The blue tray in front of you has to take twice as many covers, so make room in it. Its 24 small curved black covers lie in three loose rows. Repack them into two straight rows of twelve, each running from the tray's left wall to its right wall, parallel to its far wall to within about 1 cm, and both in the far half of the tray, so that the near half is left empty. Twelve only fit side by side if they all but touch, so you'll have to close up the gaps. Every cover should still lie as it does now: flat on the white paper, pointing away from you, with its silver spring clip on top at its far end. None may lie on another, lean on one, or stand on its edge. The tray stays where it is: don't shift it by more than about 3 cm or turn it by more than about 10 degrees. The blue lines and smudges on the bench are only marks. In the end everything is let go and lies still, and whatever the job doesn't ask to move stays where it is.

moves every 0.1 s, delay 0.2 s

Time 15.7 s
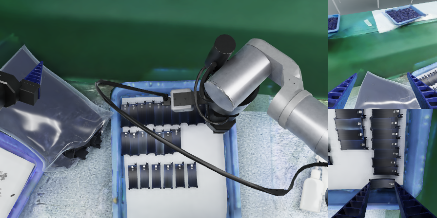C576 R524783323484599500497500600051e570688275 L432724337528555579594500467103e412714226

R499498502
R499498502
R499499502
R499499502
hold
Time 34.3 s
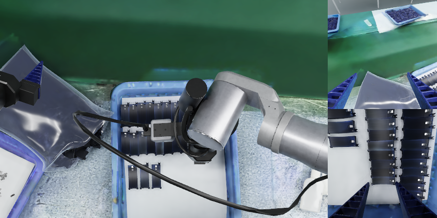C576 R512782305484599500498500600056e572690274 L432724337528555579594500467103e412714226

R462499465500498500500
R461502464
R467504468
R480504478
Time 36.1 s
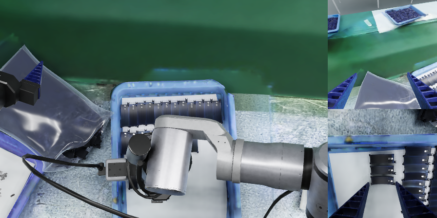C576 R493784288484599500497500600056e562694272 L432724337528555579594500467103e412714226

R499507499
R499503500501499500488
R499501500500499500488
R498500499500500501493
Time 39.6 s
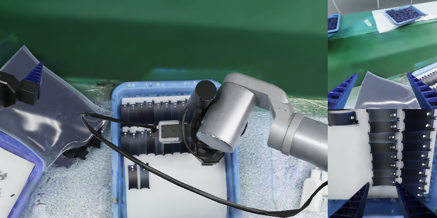C576 R512782303484599500498500600056e572690273 L432724337528555579594500467103e412714226

R440499465500497501500
R449501470
R468502481
R484502490
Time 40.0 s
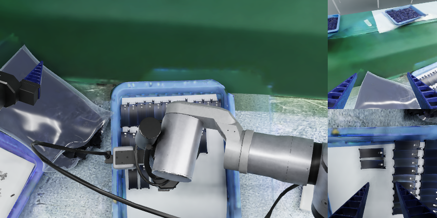C576 R489782290482598499496500600056e561693273 L432724337528555579594500467103e412714226

R496502499
hold
hold
hold
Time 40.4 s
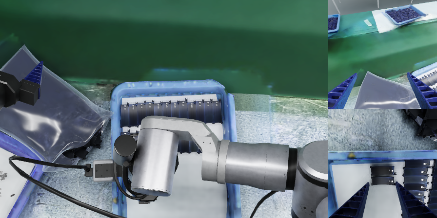C576 R487783288483599499496500600056e556694272 L432724337528555579594500467103e412714226

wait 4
R501506500
R501512500500499499500
R500511498
R500507498
R500504499500500501488
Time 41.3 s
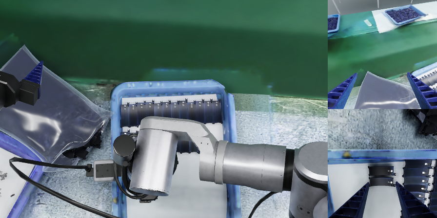C576 R487786288484599500495499600056e555695272 L432724337528555579594500467103e412714226

R499502499500500501488
R500501499500500500493
R500501499500500500494
R500494499500500500494
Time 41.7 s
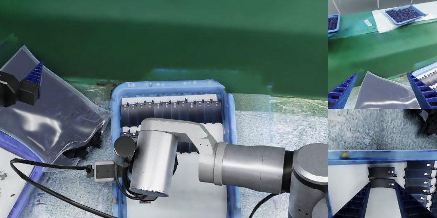C576 R487787288484599500495499600051e555695272 L432724337528555579594500467103e412714226

R500487499500500500504e503490507
R507486505e510488509
R516490510
R535495518
R547497524
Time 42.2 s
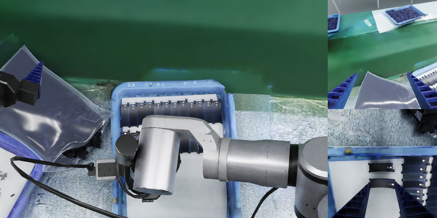C576 R491783290484599500495499600051e560692274 L432724337528555579594500467103e412714226

R555499528499502500500
R554499527
R547501525
R539503520
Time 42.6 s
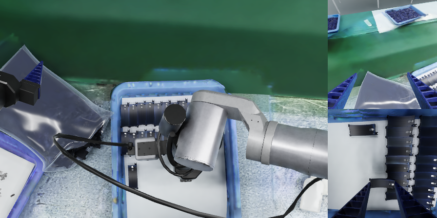C576 R513782301484599499495500600051e574688274 L432724337528555579594500467103e412714226

R522503511
R512502506
R503501501
R502500501
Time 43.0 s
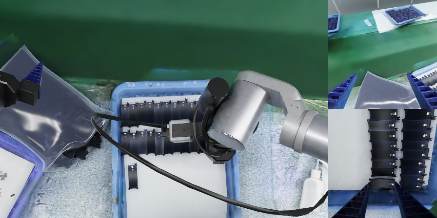C576 R524783307484599499496500600051e581686273 L432724337528555579594500467103e412714226

hold
Re502504497
R500505500
R500511499500498501500
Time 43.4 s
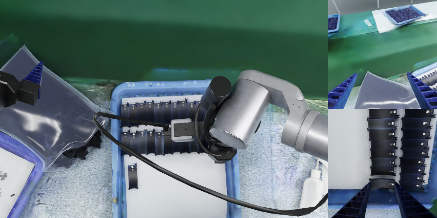C576 R524782308484599500496500600051e581686273 L432724337528555579594500467103e412714226

R500510500
R500508500
R498504500
R498502500
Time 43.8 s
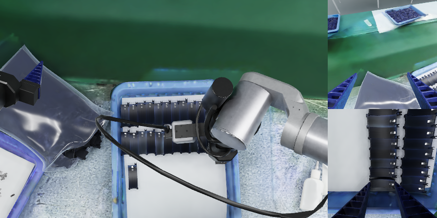C576 R524786308484599500494500600051e580688272 L432724337528555579594500467103e412714226

R498501500500500500514
R499501500500500500505
R500494500
R500487500
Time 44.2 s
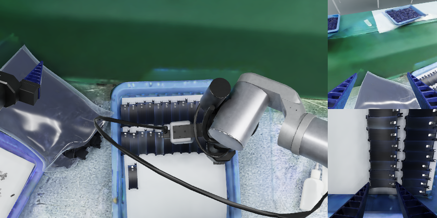C576 R523787307484599499494500600059e580688272 L432724337528555579594500467103e412714226

R490486497
R479489493
R457494482
R442497475
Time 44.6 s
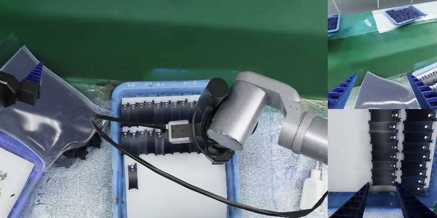C576 R520782306484599499495500600056e577688273 L432724337528555579594500467103e412714226

R433498470
R435499471
R446501476
R456502482
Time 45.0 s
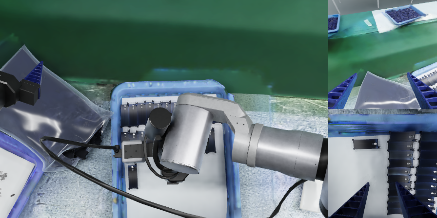C576 R491782292483599499494500600056e560692274 L432724337528555579594500467103e412714226

R475502491
R487501496
R497501501
hold
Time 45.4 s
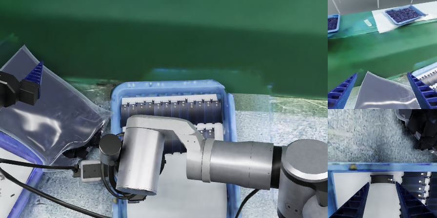C576 R481783288483599499494500600056e550693273 L432724337528555579594500467103e412714226

hold
hold
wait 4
R500506499
R500512498500499500500
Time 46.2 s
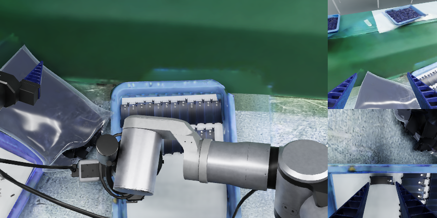C576 R480783288484599499494500600056e549693273 L432724337528555579594500467103e412714226

R501512497
R501508498
R500504499500500500488
R500502498500500500488
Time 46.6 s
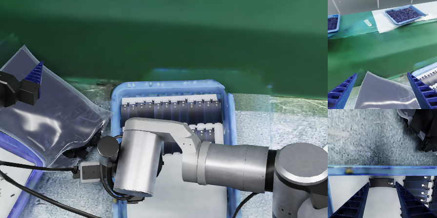C576 R481786288484599500494499600056e548694272 L432724337528555579594500467103e412714226

R500501498500500500494
R499501498499500500494
R499494498499499500494e501492506
R500487498500499501504e504489508
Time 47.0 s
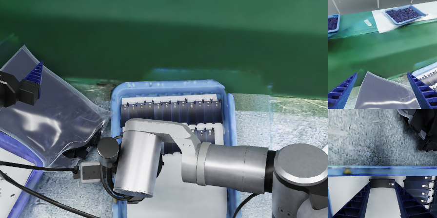C576 R481786288484599499494500600051e549694272 L432724337528555579594500467103e412714226

R508487505
R515491506
R533495514500501500500
R546497519
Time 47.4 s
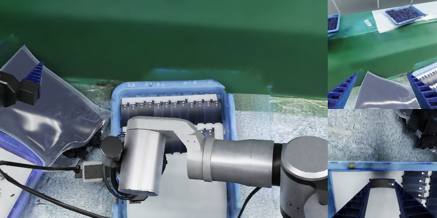C576 R486782290483599500494499600051e557691274 L432724337528555579594500467103e412714226

R558500522500502500500
R560500522
R559500522
R554499521499502500500
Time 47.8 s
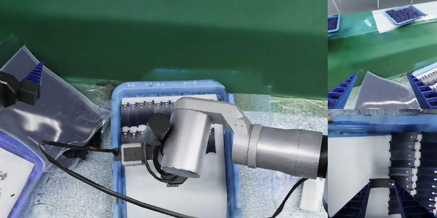C576 R510782300484599500495499600051e572687275 L432724337528555579594500467103e412714226

R542501517
R534503514
R520503507
R511502504
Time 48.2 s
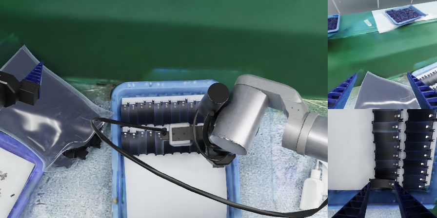C576 R527782306484599500496500600051e583685273 L432724337528555579594500467103e412714226

R503501501
R502501501e502504497
hold
hold
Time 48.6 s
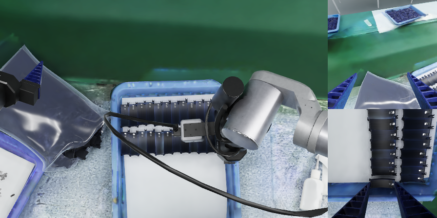C576 R529783307484599500497500600051e585685272 L432724337528555579594500467103e412714226

hold
hold
R501506500
R501511501
R500510501
